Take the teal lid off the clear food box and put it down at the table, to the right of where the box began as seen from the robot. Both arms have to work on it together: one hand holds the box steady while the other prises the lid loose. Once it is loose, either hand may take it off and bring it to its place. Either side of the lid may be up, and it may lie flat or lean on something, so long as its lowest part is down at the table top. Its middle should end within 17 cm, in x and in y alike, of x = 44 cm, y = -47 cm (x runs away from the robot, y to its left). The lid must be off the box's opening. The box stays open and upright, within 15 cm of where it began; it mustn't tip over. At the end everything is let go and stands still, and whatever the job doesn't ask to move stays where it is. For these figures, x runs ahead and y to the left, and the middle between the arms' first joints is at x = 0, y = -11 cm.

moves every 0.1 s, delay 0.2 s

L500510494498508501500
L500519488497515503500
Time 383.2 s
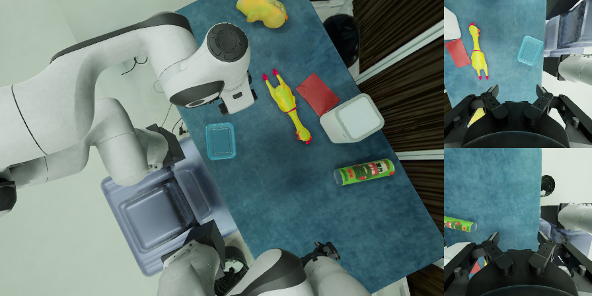C586 R554685189502600499410502456085e445602137 L499687301500600502410501457085e391602250

L500533480494523504500
L501539477493529504500
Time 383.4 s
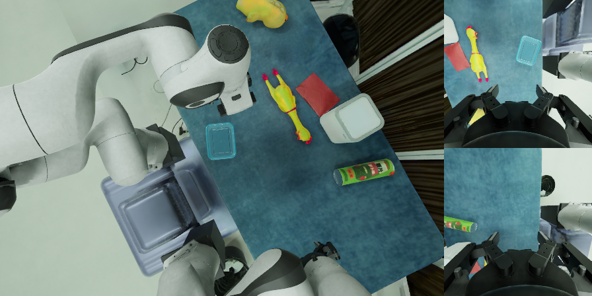C586 R554685189502600499410502456085e445602137 L498691299498600500405498468085e392601252

L499542475492530504500
L499540475492531503500
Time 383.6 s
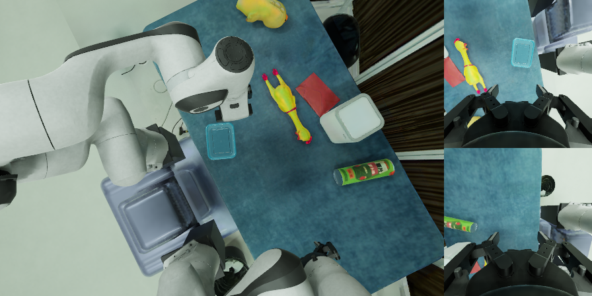C586 R554685189502600499410502456085e445602137 L498701292492600495400492496085e396599257

L498539475492531502500
L497540475493530502500
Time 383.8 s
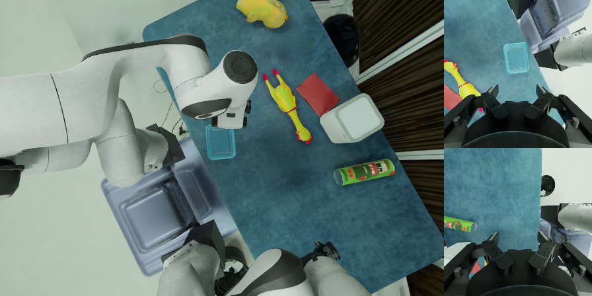C586 R554685189502600499410502456085e445602137 L497710287488599491403490521085e400597262

L496541474493531501500
L496540474493531499500
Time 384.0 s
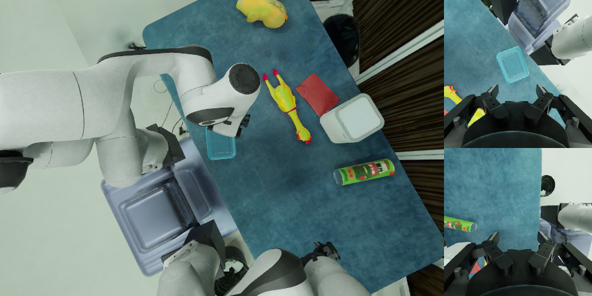C586 R554685189502600499410502456085e445602137 L496716283485598490408490538085e404596264

L495535477494527498500
L493532480495523497500
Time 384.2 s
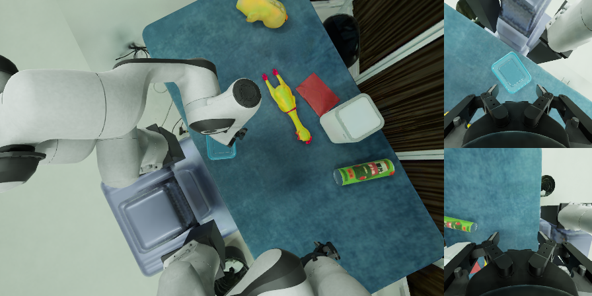C586 R554685189502600499410502456085e445602137 L495727276483598489423494564085e411595267

L495524485496518497500
L496519489497513497500
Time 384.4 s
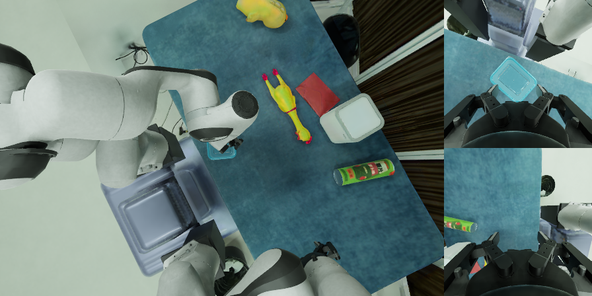C586 R554685189502600499410502456085e445602137 L494731273483598489433496574085e414594268

L498508494498506499500
L500502498
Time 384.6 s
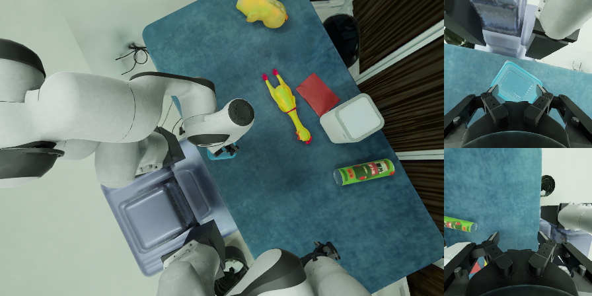C586 R554685189502600499410502456085e445602137 L493736270483598489441499581085e416594269

hold
hold
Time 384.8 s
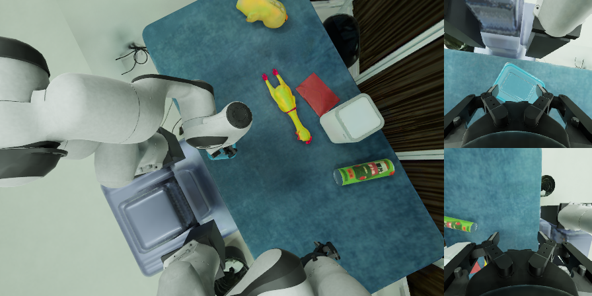C586 R554685189502600499410502456085e445602137 L493736270484598488441500581085e417594269

hold
hold
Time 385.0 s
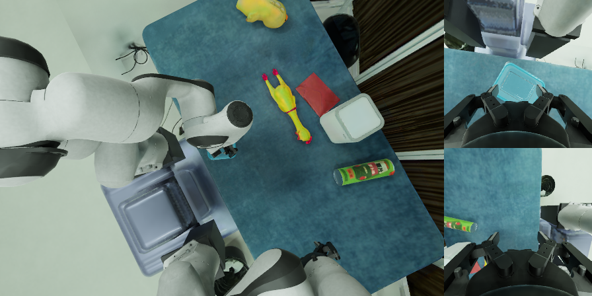C586 R554685189502600499410502456085e445602137 L493736270484598488441500581085e417594269

R497504504501503503460 L499516501
R494509508503506506460 L498531501
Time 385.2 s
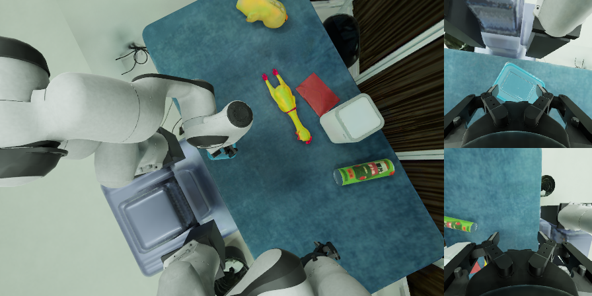C586 R554685189502600499410502456085e445602137 L493736270483598488441500581085e418594269

R492516514504509511460 L499531500
R491518517505511513460 L501518499
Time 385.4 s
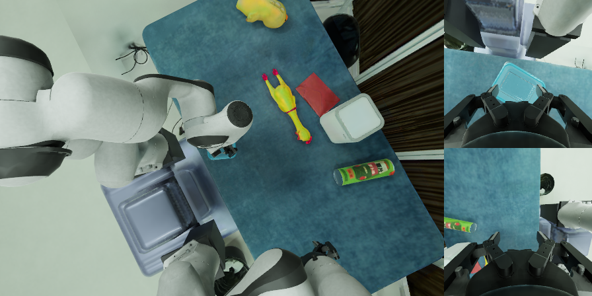C586 R552688191496600502408497462067e448601138 L492744270483598488441499581085e427594269

R490519519505511514460 L503505499
R489518519506511513460 L500506500
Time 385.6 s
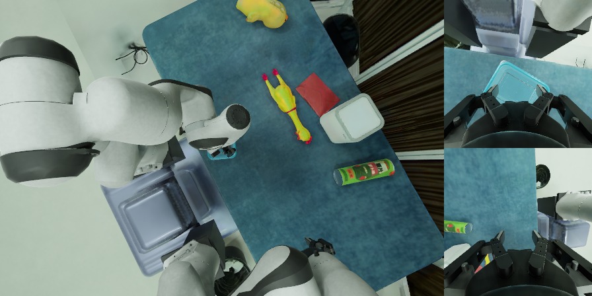C586 R549692195486599507405489470047e453599140 L492747270483598488441500581085e430594269

R488518519506512513470 L501506500500497499500
R489518519505512513480 L502505499500494499500
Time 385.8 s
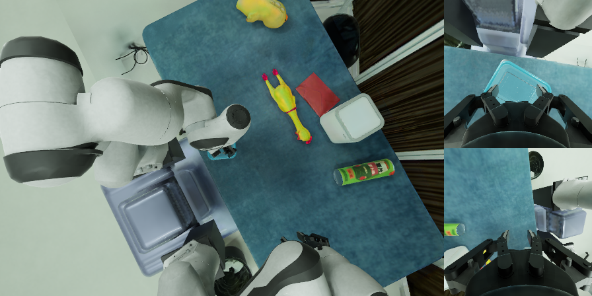C586 R547696199478597513404481478027e458597142 L492747270483598488441500581085e431594269

R489519519505511514490 L504505499501490500500
R490518519505511514500 L505504499501486501500
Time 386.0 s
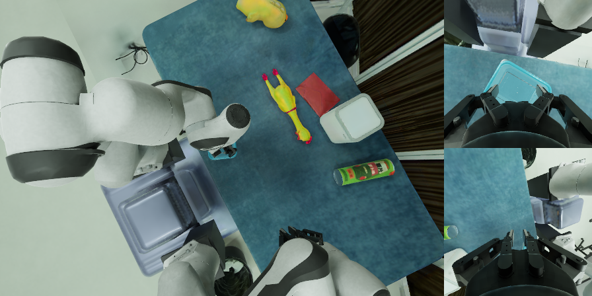C586 R545699202472594517405474484012e461596143 L493747270485598487438501578085e432594269

R491518519505512513500 L508504499501481501500
R490518519505512513500 L509502499500478500500
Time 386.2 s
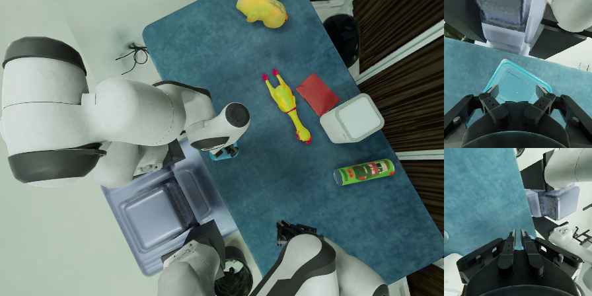C586 R542704206462589525408462493012e468595146 L495748270486598485427500568085e433594269

R489518520505512513500 L510502499500477499500
R490519519505512513500 L510502499500477500500
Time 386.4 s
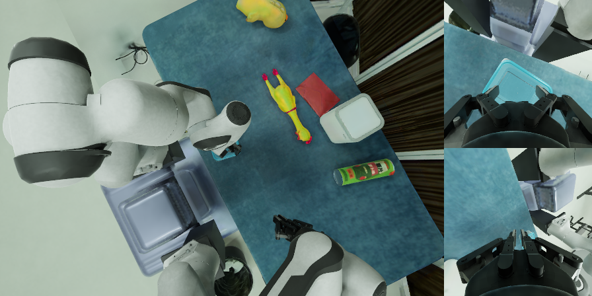C586 R540707210457585530410456498012e471594147 L496748270488598484419500558085e434594269

R490519519505512513500 L510502499500477500500
R490519519506512513500 L511502498500477500500
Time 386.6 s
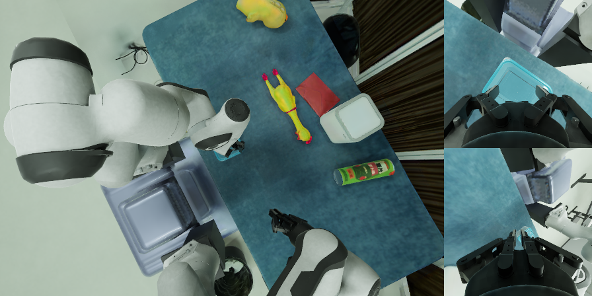C586 R538710213452579538415447504012e476594149 L499748270492598482410500543085e435595269

R490519519506512513500 L510502499501477500500
R490518519505512512500 L510502499501477501500
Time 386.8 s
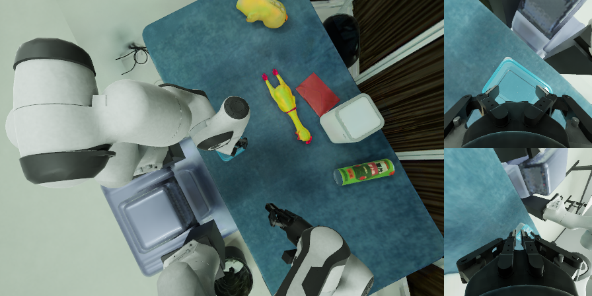C586 R535714217448573545422438510012e481594152 L501748270495598480403500526085e436595268

R489518519505512512500 L511502499500477500500
R490518519505512512500 L511502499500477500500
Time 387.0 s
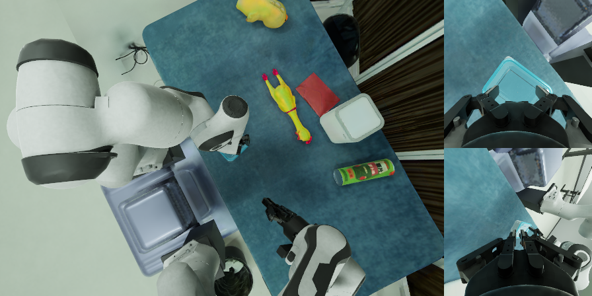C586 R533718221446565553430430514012e486594155 L503748270498598480400500508085e437595268

R490519518505512513500 L508502500501483500500
R490519518505512513500 L505502500501488500500
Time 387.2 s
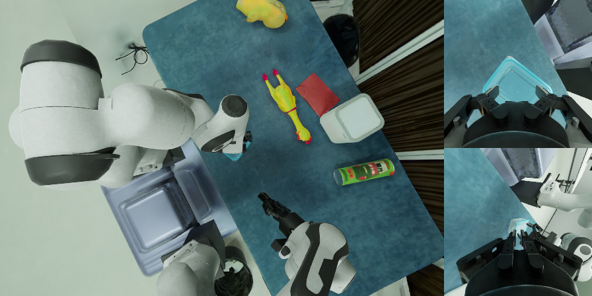C586 R531722225446558560438424518012e491595158 L506748270502598479400500490085e438595268

R490518519505513512500 L502495500500494500500
R489518519505513511500 L500489499
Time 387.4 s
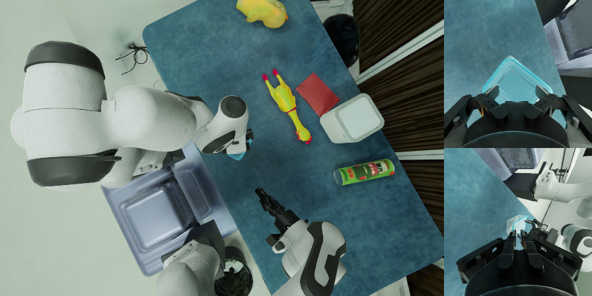C586 R528726229446551567448417520012e497596161 L507748270504598480402500481085e438595267

R488517519505513512500 L501480496502499501500
R489518518505513512500 L503475493503497501500
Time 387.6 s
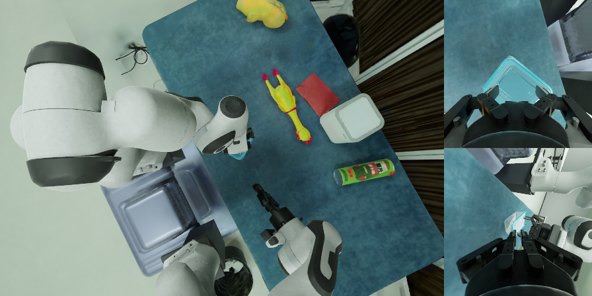C586 R525730234450542576460411523012e503599166 L508745270504598481402500480085e435595268

R490518518505513511500 L506480485507495502500
R490518518505513511500 L509487481510493503500
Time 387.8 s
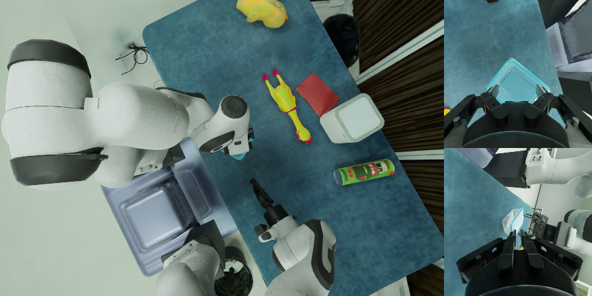C586 R523734237454534582471407523012e508602170 L509740268504599484403500478085e429594267

R490516517504512510500 L510493481511493504500
R492514514503511509500 L510494484509494503500
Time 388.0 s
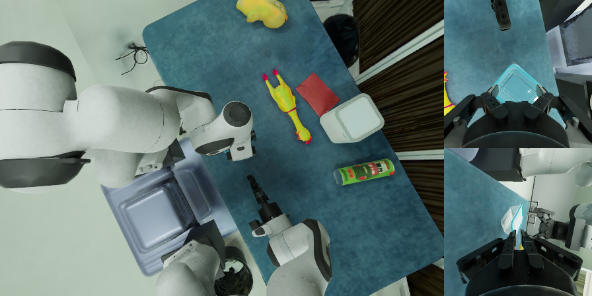C586 R522736240458529586479405522012e512604173 L510738265503599489403500474085e427594266

R494509511502508507500 L508496490507495502500
R495507508502506505500 L505497491506496502500
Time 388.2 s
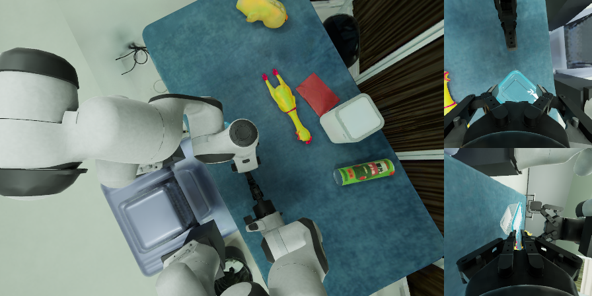C586 R520740243463525590488403522012e516607176 L512736261501600496405499469085e428594264

R498504504501503502500 L502499496503498501500
R499502501
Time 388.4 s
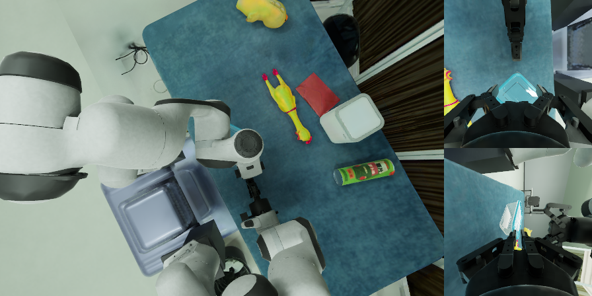C586 R519741245466522592492403521012e518609177 L513736259500600500406500467085e428594263

L500501502
hold
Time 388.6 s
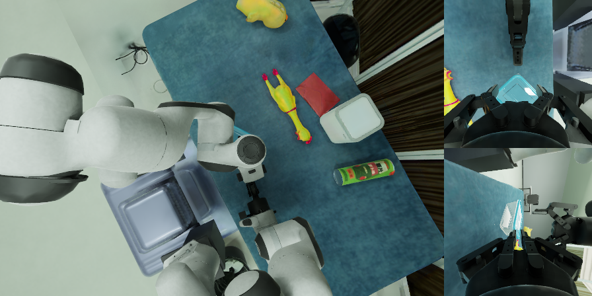C586 R519742245467522592493402521012e519610178 L514736259499600501406500466085e428594262

hold
hold
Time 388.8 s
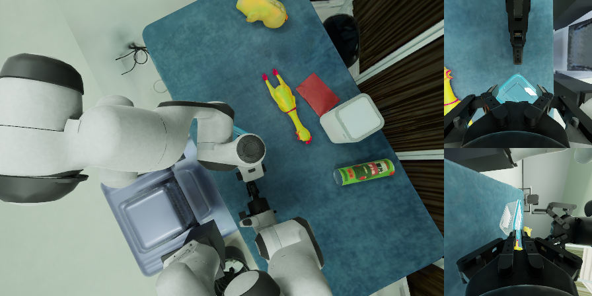C586 R519741245467522592493402521012e519610178 L514736259500600501406500466085e429594262

R499506502 L500508499
R499511504 L500516499500502500500
R499516507 L500522499
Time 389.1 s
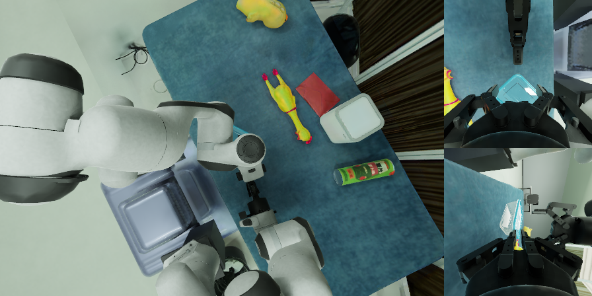C586 R518742245467522592493402521012e520611179 L514738259500600500406500467085e431594262

R499515507 L501520500
R497509510 L501517500500501500500
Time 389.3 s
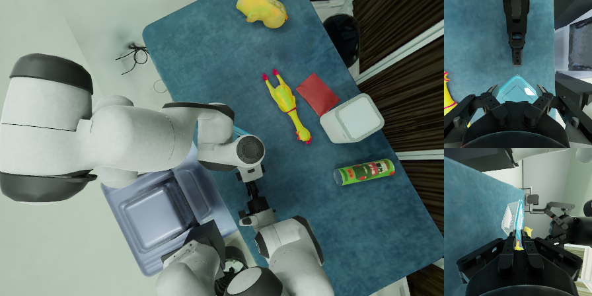C586 R518745246467522592493402521012e522612180 L513741258499600500405499468085e435595263

R496504511 L501516500
R497502509 L501512500
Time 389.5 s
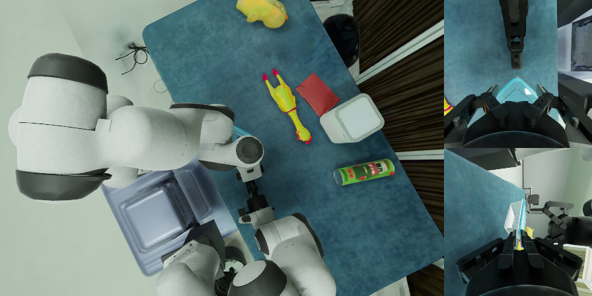C586 R518747248467522592493402521012e523614182 L513746258499600500405499469085e441596263

R498503506 L501509501
R499502504 L501507501
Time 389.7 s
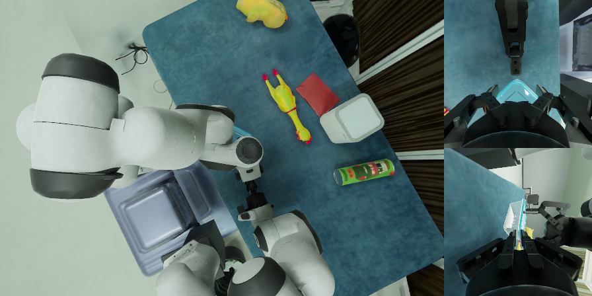C586 R517747250467522592493402521012e523615183 L514749258499600500405499469085e444596264

R498502505 L501507501
R498501505 L501508501
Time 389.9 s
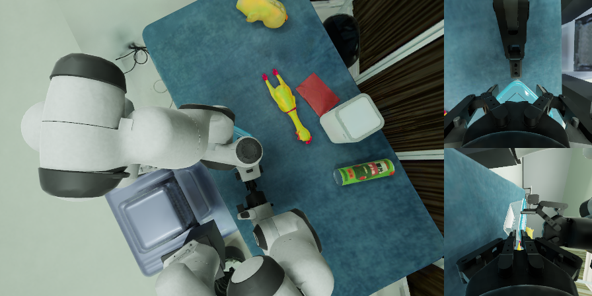C586 R517747251467522592493402520012e523615183 L514750258499600500405499469085e445597264

R498502504 L501506501
R498502505 L500504501
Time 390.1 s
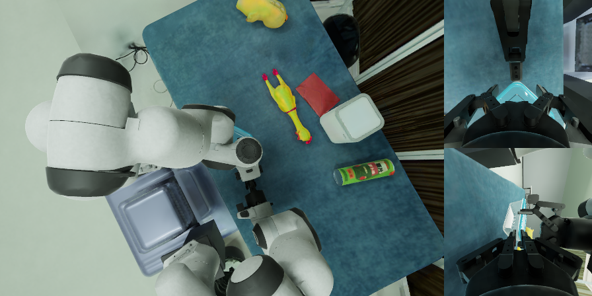C586 R516747252467522592493402520012e523615184 L514751258499600500405499469085e447597264

R498502506
R499501505
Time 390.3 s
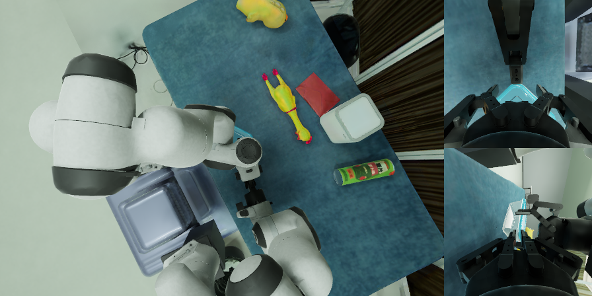C586 R516747252467522592493402520012e523615184 L514752258499600500405499469085e448598264

R500501502
R500501500500500500488
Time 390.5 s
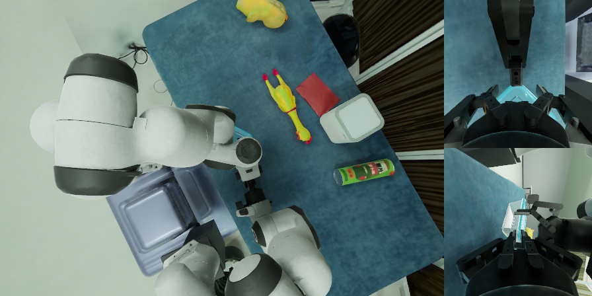C586 R516747253467522592493402520012e523615184 L514752258499600500405499469085e449598264

R500501500500500500488
R500501500500500500491
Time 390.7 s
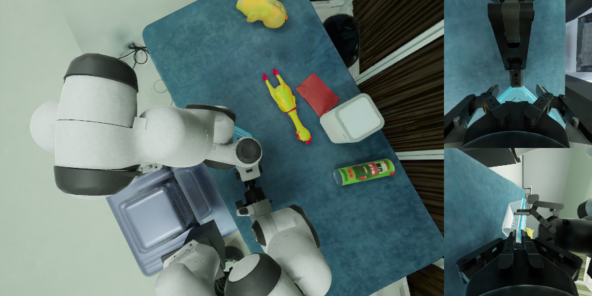C586 R516747253467522592493402521009e523615184 L514752258499600500405499469085e449598264

hold
hold
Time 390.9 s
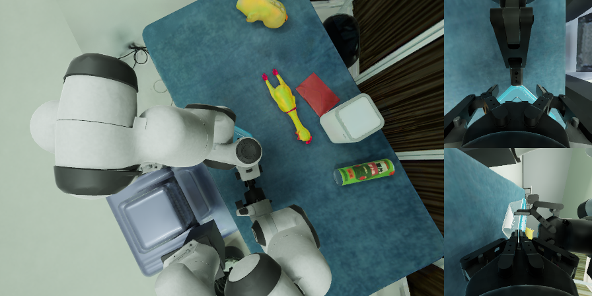C586 R516747253467522592493402521003e523615184 L514752258499600500405499469085e449598264

hold
R500501499 L500499500500500500480
R501501498 L500499500500500500480
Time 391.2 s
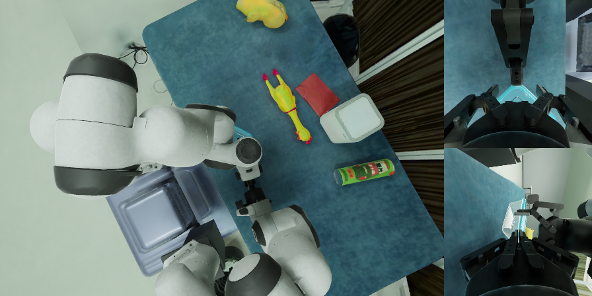C586 R516748253467522592493402520003e523615184 L514752258499600500405499469085e449598264

R501501498 L500500500500500500484
R500501498 L500501500500500500493
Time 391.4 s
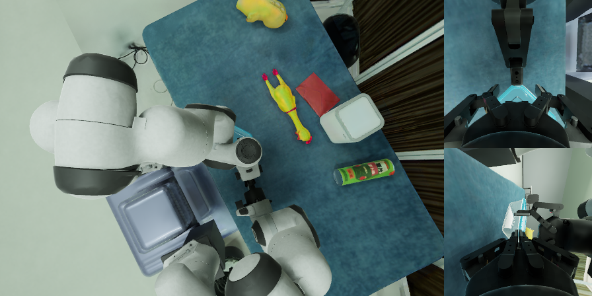C586 R516748253467521592493402520003e523615185 L514752258500600500405500469069e448598264

R500497497498500500497 L498501502
R500493497496500499497 L498501502
